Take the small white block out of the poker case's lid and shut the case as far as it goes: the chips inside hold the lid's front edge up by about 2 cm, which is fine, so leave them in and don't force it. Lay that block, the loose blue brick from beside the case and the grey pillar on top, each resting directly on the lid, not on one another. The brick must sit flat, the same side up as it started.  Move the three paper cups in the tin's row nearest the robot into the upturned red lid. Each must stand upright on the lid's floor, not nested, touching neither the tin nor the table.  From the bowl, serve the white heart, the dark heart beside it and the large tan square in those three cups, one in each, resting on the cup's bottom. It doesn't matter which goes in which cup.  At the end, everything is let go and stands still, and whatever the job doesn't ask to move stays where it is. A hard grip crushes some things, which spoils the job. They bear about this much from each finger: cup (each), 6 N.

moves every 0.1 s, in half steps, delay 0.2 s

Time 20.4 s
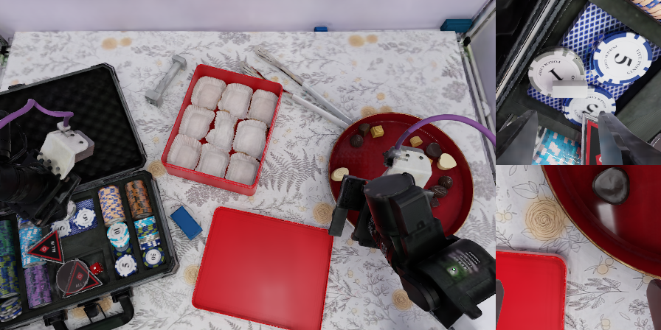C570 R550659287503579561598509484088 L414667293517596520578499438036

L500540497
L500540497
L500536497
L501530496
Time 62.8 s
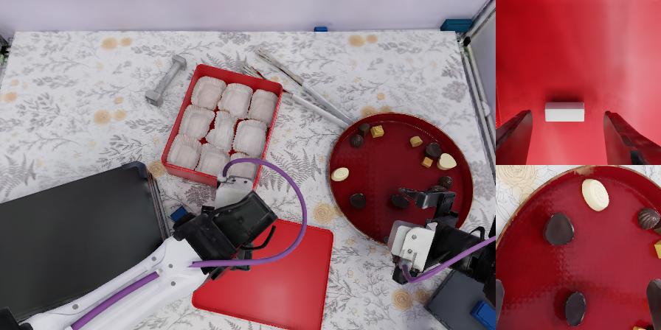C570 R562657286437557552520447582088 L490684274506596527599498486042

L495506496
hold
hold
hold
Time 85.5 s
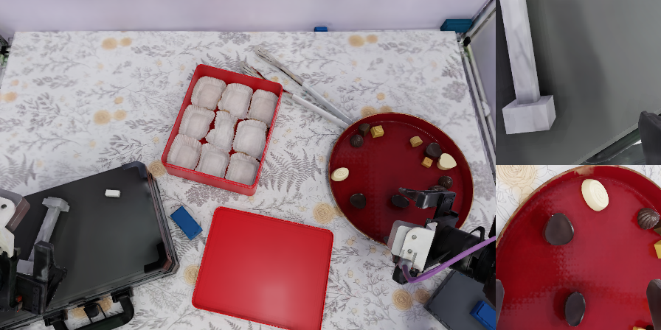C570 R562657286437557552520447582088 L421645267518581556596499471084

L555494528486510520500
L551492532488506521500
L547488534490506521500
L554488538490510521500
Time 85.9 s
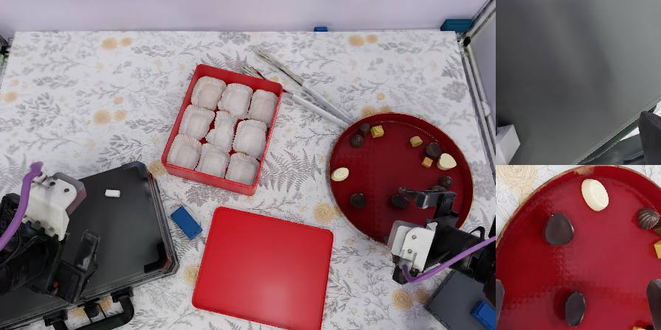C570 R562657286437557552520447582088 L433647270519587545591502458084

L554492538489510522500
L553490534491510524500
L556492533491514524500
L556492533489514525500
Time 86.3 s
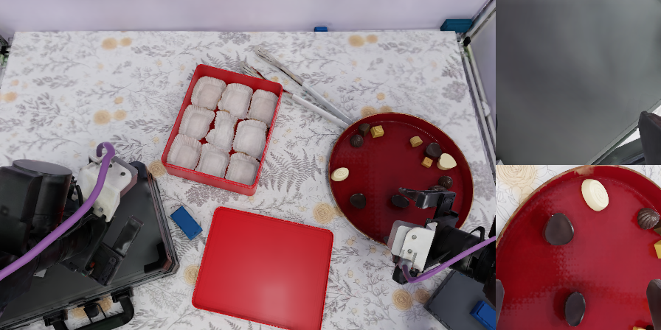C570 R562657286437557552520447582088 L444647276518591538584506446084

L550492531491514524500
L552498531488518524500
L552504528487522528500
L536502522489518525500
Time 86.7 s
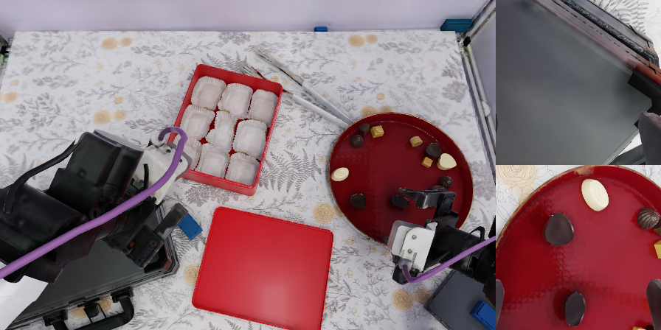C570 R562657286437557552520447582088 L457647282515594531576509435084

L535514521487524528500
L530520517486528530500
L533534523487530531500
L537554521487532531500
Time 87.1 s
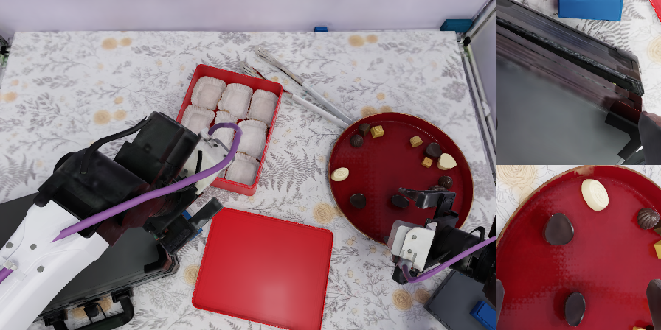C570 R562657286437557552520447582088 L467650287511597523567510426084

L514542509489522525500
L499548507495512519500
L491552508503504513500
L492562509505502509500
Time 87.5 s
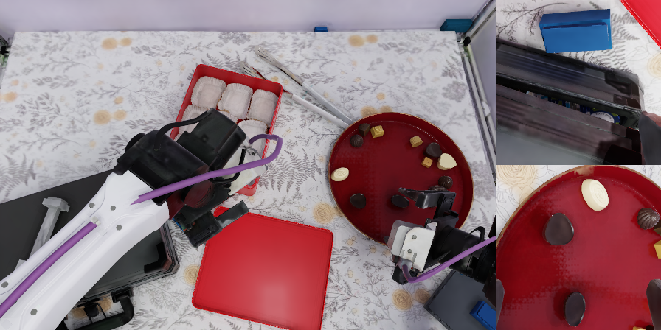C570 R562657286437557552520447582088 L474659289505599514554510417084

L489558507502500510500
L489550509504500508500
L488546511506500508500
L482548506504500508500
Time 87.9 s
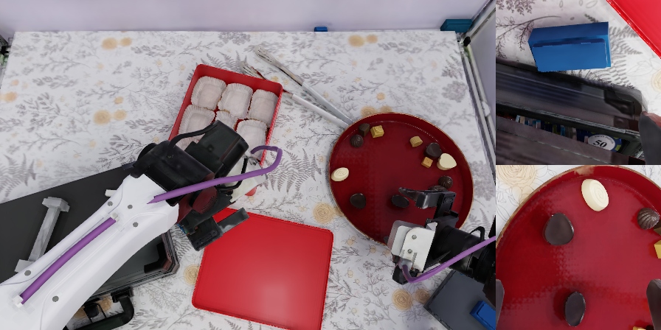C570 R562657286437557552520447582088 L474667289503599513553510416084

L481542505504500508500
L484532507504500508500
L485526506504500508500
L483524504504498508500
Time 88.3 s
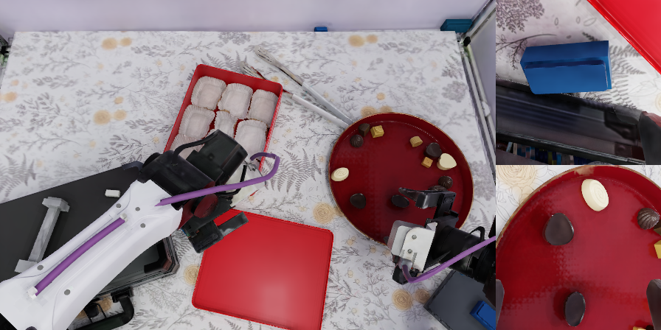C570 R562657286437557552520447582088 L474673289504599514552510415084

L480526502502498510500
L480526502502498510500
L479522503502498510500
L481516505502498510500
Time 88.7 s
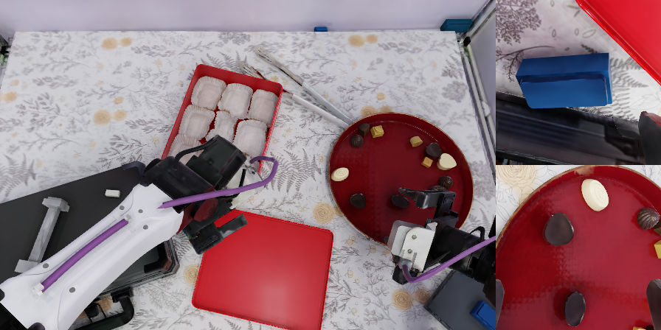C570 R562657286437557552520447582088 L474676289504599515552510415084

L481512505502498510500
L481508505501498511500
L480508502501498511500
L479506500500498513500
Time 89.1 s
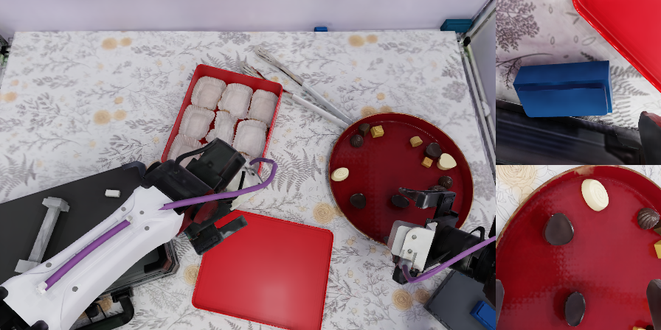C570 R562657286437557552520447582088 L474678289505599516552511415084

L479506500498498512500
L480506499499498510500
L483504499498498509500
L487500497
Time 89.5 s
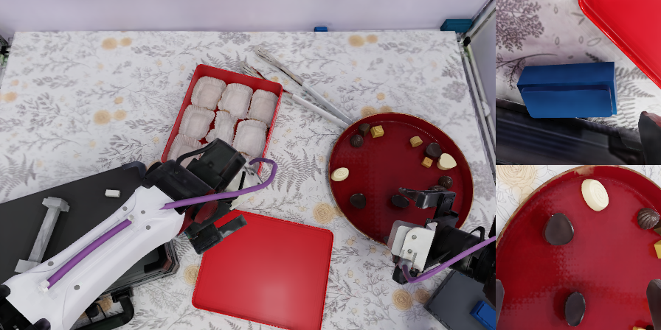C570 R562657286437557552520447582088 L473679290503599516552512416084

L490500497
L494498498
hold
hold
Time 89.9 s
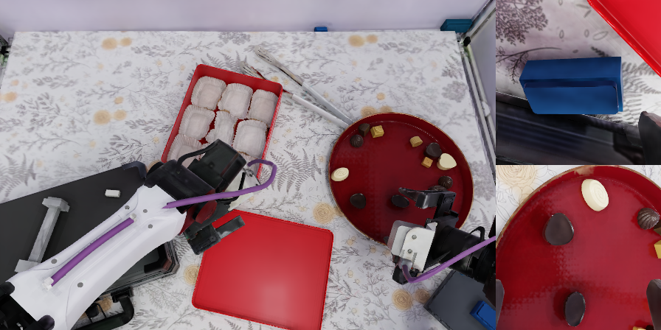C570 R562657286437557552520447582088 L471679289500599516552514416084

hold
L503498503
L503498503
L505498504
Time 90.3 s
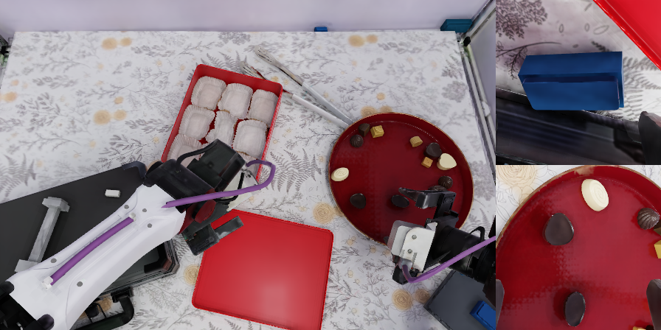C570 R562657286437557552520447582088 L471679289499599515552513416084

L505498504
L505498504
L503498503
L505498504
L505498504
L504498501
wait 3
L501508498501500498495
L501518498501500498495
L500538500501500498493
L497558497498500499493
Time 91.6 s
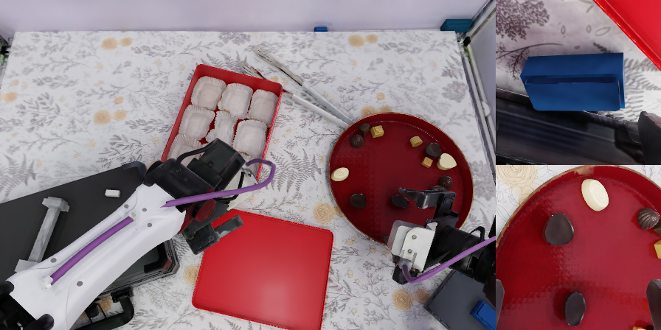C570 R562657286437557552520447582088 L471679290499599516552514416081

L494554495497500500493
L494540495497500500493
L497520497500502500493
L497510497500502500493
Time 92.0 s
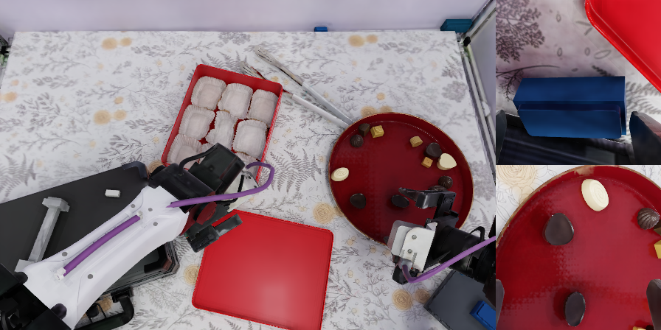C570 R562657286437557552520447582088 L471684290499599516553514416072

L495510493500502500493
L494510492499502502493
L494510492499502502493
L494508492499502502493
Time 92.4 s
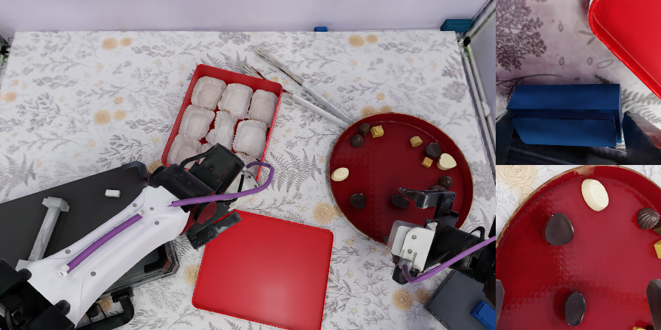C570 R562657286437557552520447582088 L471685291500599517553514416064

L494508492499502502495
L494508492499500502495
L495486491499500502507
L496466489
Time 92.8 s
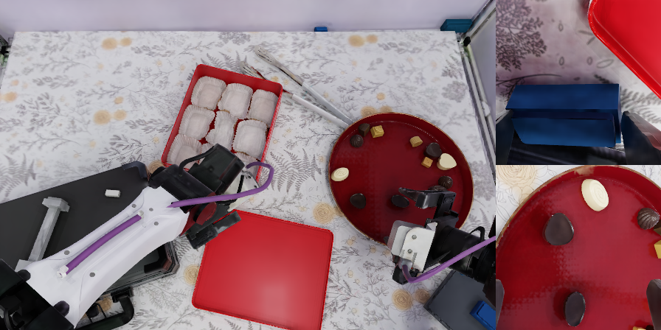C570 R562657286437557552520447582088 L471685291500599517553514416063

L501430493
L507394498
L513358503
L513342500
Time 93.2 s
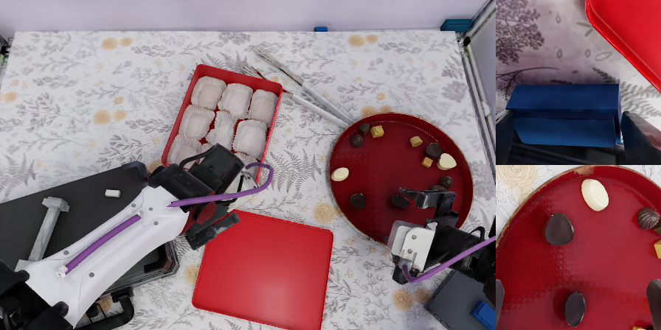C570 R562657286437557552520447582088 L471683290499599515553513416063

L494342482
L479346466
L453374450492490504500
L434396442487480503500
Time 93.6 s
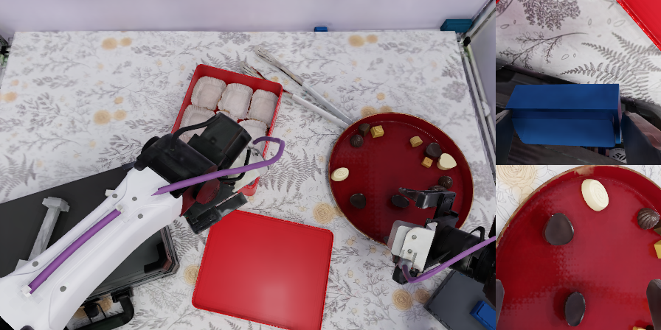C570 R562657286437557552520447582088 L474664294501598518553515416063

L413430435486470501500
L403450435487460500500
L424466444491466498500
L428482440491466498500
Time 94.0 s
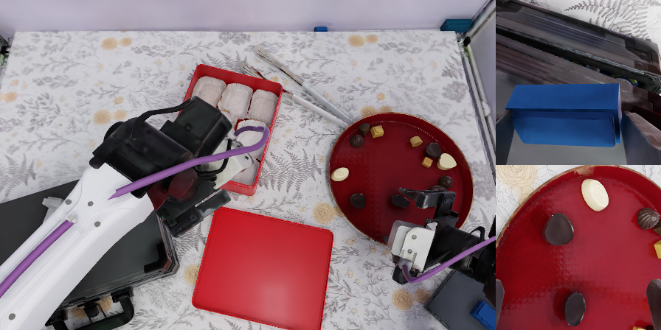C570 R562657286437557552520447582088 L466651289499599515559513420063

L437492445491468498500
L437498447493468496500
L456492463495474496500
L475500474498482496500
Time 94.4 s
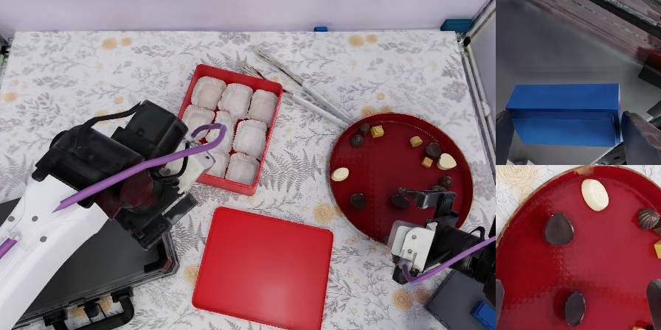C570 R562657286437557552520447582088 L454650283497599510570509429063

L490512481500490497500
L493522481498492496500
L495520488501492496500
L498510493505492494500
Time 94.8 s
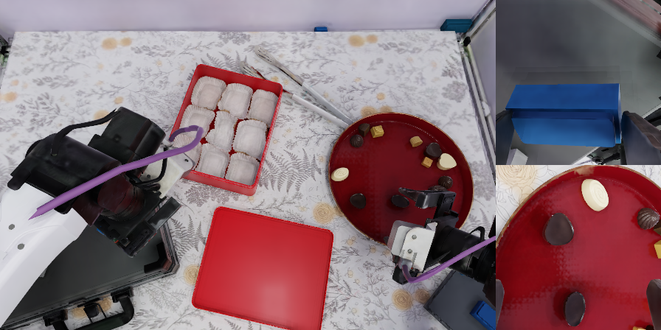C570 R562657286437557552520447582088 L449652279496600507575508434063

L498506496507492495500
L499504494507492495500
L498506496505492497500
L497506495504492495500
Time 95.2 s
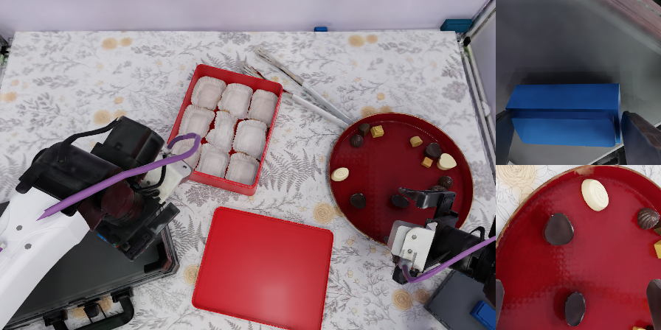C570 R562657286437557552520447582088 L448656278496600506576507435063

L498500496504494495500
L498500496503494497500
L498498496
L499498494
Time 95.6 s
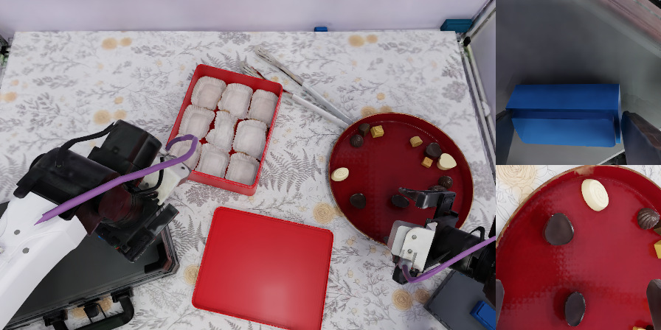C570 R562657286437557552520447582088 L448657278497600507576507436063

L499498494
L498498496
L499498494
L498498496
L498498496
L498498496
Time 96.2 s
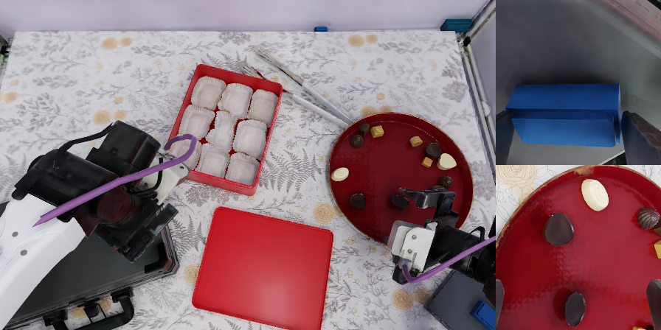C570 R562657286437557552520447582088 L448657278498600508577507437063

L499498494
L501500496
L500500497
hold
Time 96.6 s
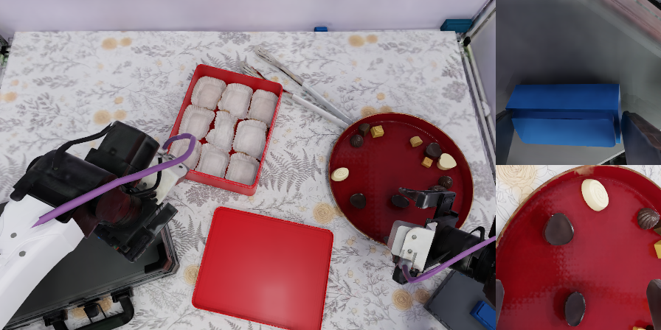C570 R562657286437557552520447582088 L448657278498600508578507438063

hold
L500500497500502500514
L500500497500502500508
L501498498500500500505
hold
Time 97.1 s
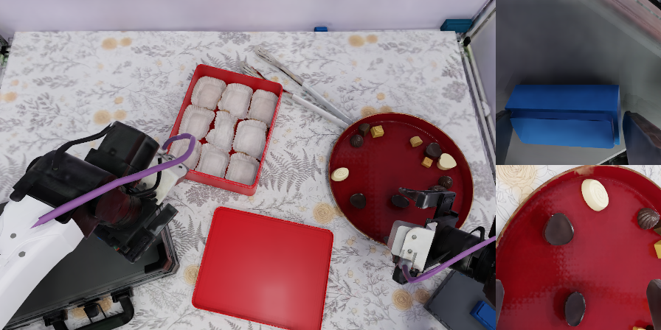C570 R562657286437557552520447582088 L448657278498600508578507438069

L502496501
L502496504
L502496504
L502496504
L503496503
L502468504
L502440504
L517442530505496497500
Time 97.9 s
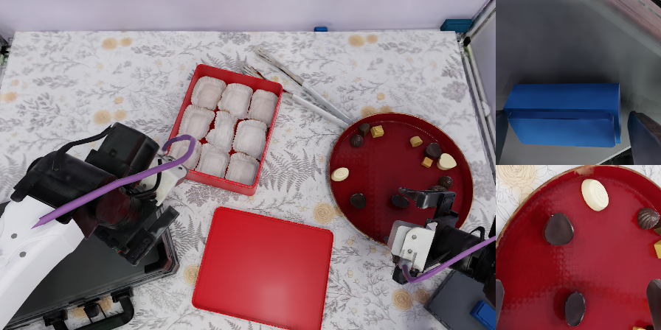C570 R562657286437557552520447582088 L448657277498600508578507438071

L530462551508488494500
L530492551504486495500
L535520561501484496500
L539530569502482494500
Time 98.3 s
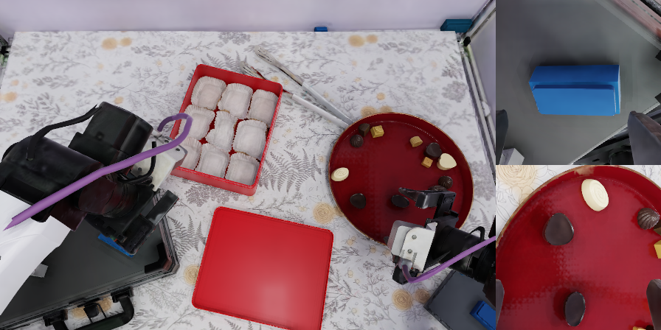C570 R562657286437557552520447582088 L450647282501599515580508440071

L547528584508480491500
L553528596513478487500
L554528600516478487500
L554530600517478486500
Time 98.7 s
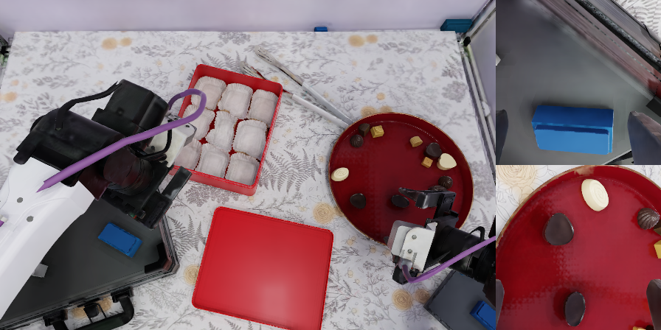C570 R562657286437557552520447582088 L456650291502599515585506447071

L555530603519476487500
L555530603519476487500
L555530606519476487500
L552542600519476487500
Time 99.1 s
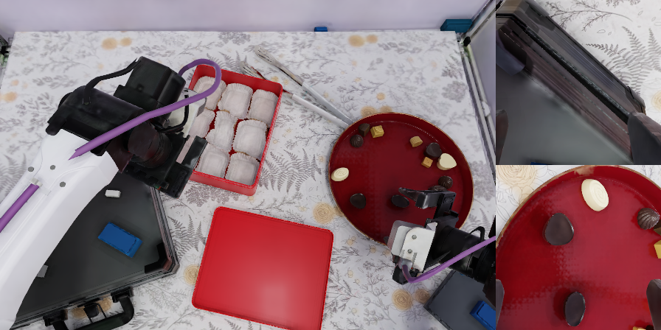C570 R562657286437557552520447582088 L463653303506597522590505456071

L549554594519478487500
L544560584516478487500
L536548569515484492500
L528548557514490493500
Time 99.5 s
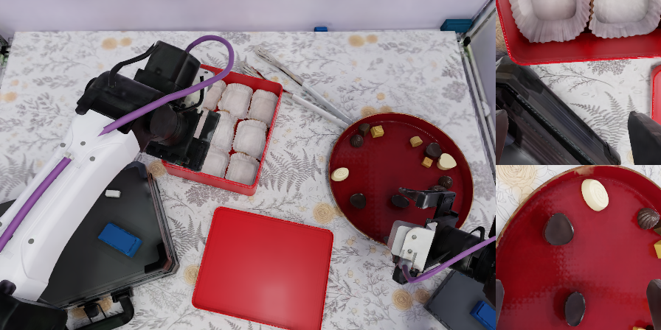C570 R562657286437557552520447582088 L469658315509595529594501466071

L520546545511494496500
L516548537510496498500
L511558527
L507564519
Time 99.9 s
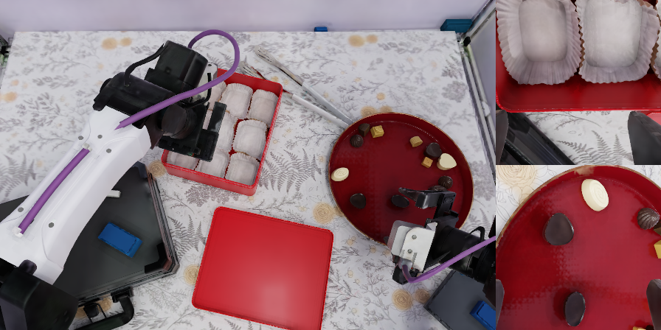C570 R562657286437557552520447582088 L473662321511593534596499471071

L507560519
L506556518
L506552518
L506552515
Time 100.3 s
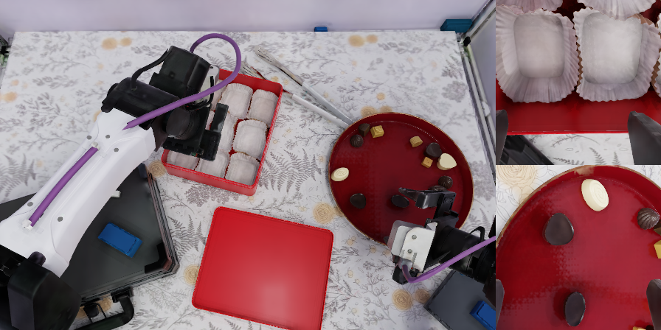C570 R562657286437557552520447582088 L473666322512593534596499472071

L504552514
L504546511
L502542510
L502536510
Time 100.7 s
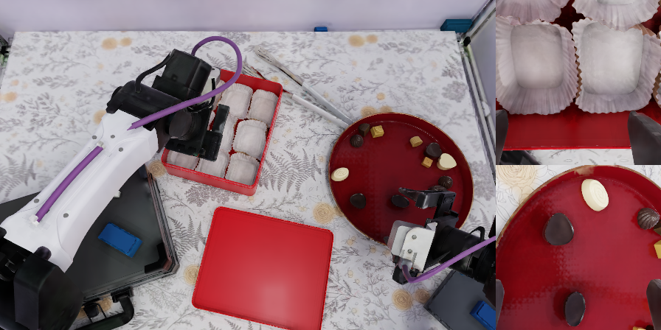C570 R562657286437557552520447582088 L474669323512593535596498472071

L502534510
L501536508
L501536508
L501532506
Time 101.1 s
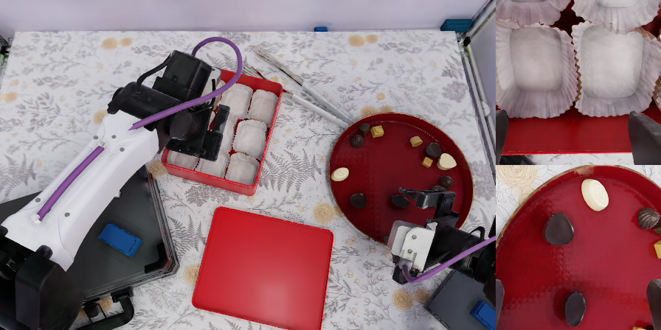C570 R562657286437557552520447582088 L474669323512593535596498472071

L499520504
L499504504
L498494506
L500494503
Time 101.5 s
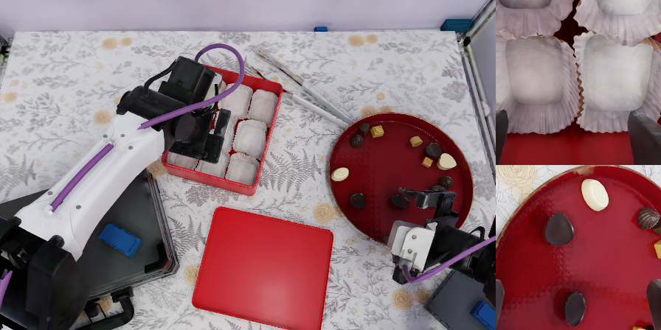C570 R562657286437557552520447582088 L474674324510593534596499472071

L500494500
L501494498
L500494500
L500496500
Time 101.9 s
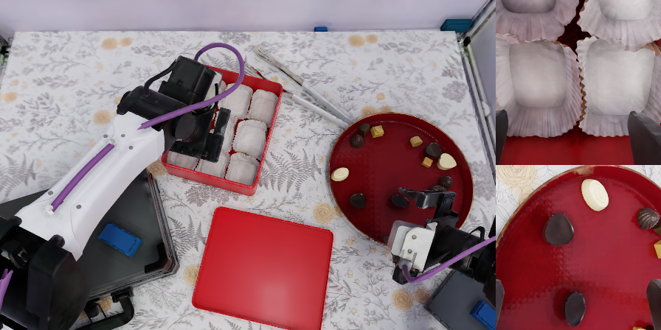C570 R562657286437557552520447582088 L474674325510593535596500472071

L500496500
L500494500
L500494500
L500496500
L501496498
L501496498
L501496498
L500496500
L500496500
L500496500
L500496500500500500460
L500496500500500500460
L500496500500500500463
L500496500500500500489
L500496500501500498493
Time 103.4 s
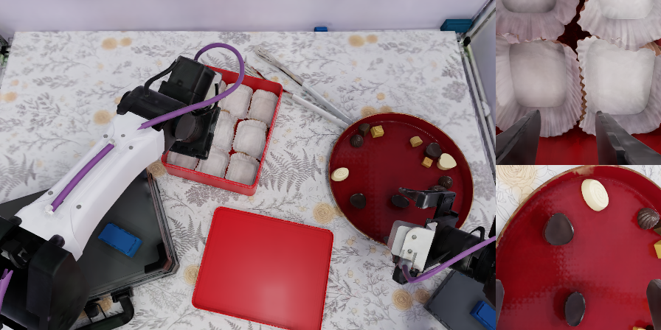C570 R562657286437557552520447582088 L474674324510593535596500472031

L502496501
L502496501
L502496501
L502496501
L502496501
L502496501
L508506496501506498500
L512518495501510498500
L511518493501510498500
L511524493500508500500
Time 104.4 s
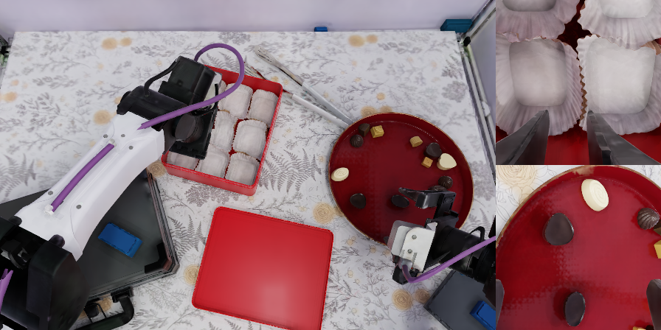C570 R562657286437557552520447582088 L473675324510593535596500472022

L509524495500508500500
L507524498502508501500
L505530497500506500500
L505530497500506500500
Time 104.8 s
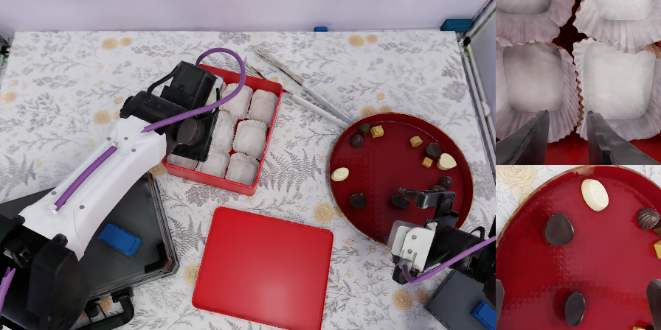C570 R562657286437557552520447582088 L474677324510593535596500472022

L505530497500506500500
L505530497500506500500
L505526497499506502500
L505520497499506502500
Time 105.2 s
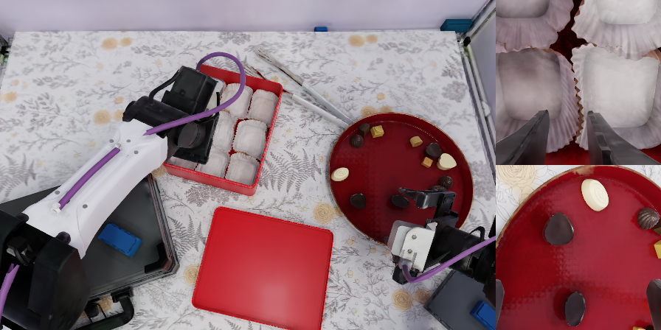C570 R562657286437557552520447582088 L474679324510593536596500472022

L505518497499506502500
L505518497499506502500
L504518495499506502500
L505518494496506502500
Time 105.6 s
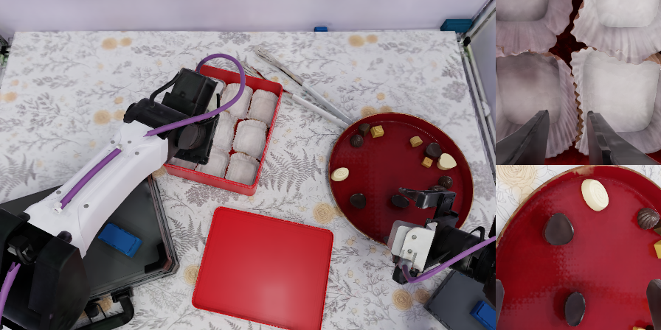C570 R562657286437557552520447582088 L474680324511593536596500472022

L504518493496506502500
L502516494496506502500
L498514496
L498514496
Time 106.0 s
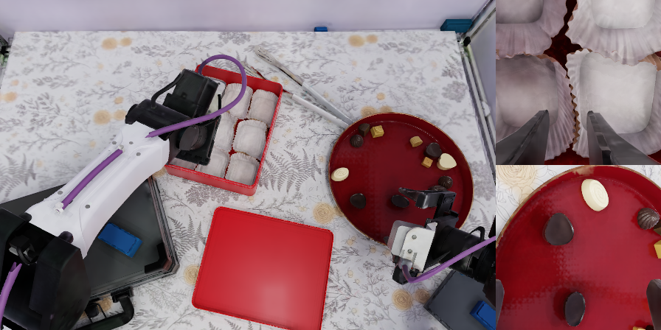C570 R562657286437557552520447582088 L475680324511592536595500470022

L497514497
L497514497
L497512497
L497508497
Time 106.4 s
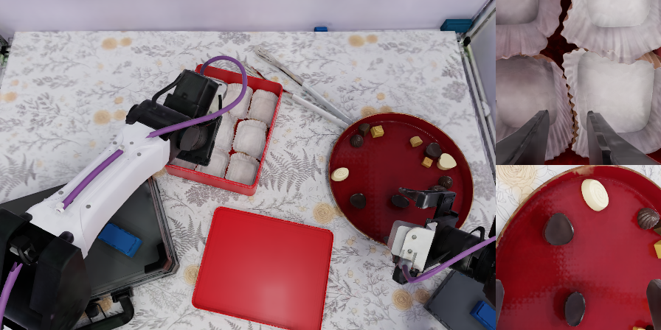C570 R562657286437557552520447582088 L475681324512593536595500468022

hold
hold
hold
hold
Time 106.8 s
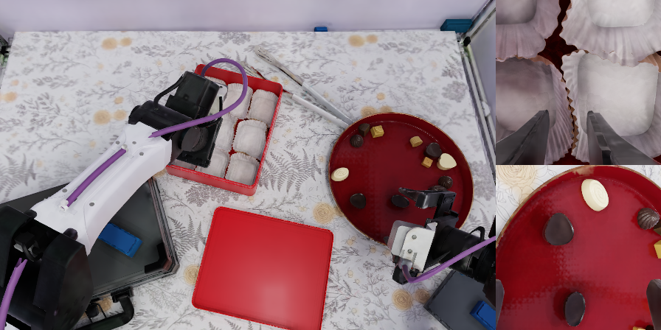C570 R562657286437557552520447582088 L475682323511593535595500468022

L500498500500498500485
L500498500500498500485
L500498500500498500490
hold
hold
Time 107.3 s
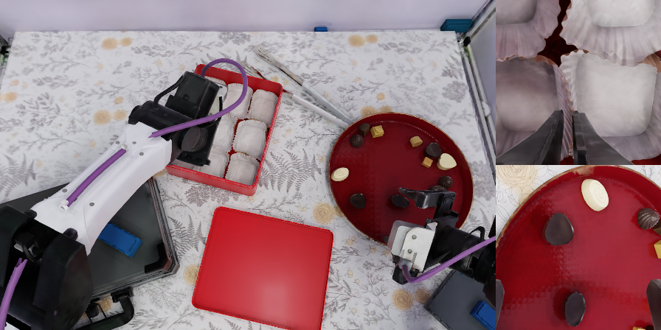C570 R562657286437557552520447582088 L475682323511593535595500468005

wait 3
L500476500
L500454500
L509420508
L521390518
L520372517
L512380502
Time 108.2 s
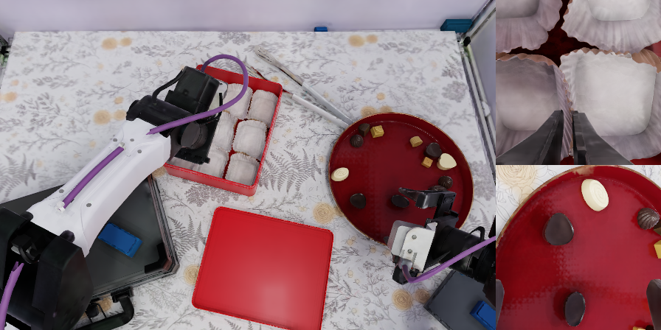C570 R562657286437557552520447582088 L475677324511593534595500468005

L509412452491498505500
L512434417488498505500
L520470392488496505500
L526472388495494503500
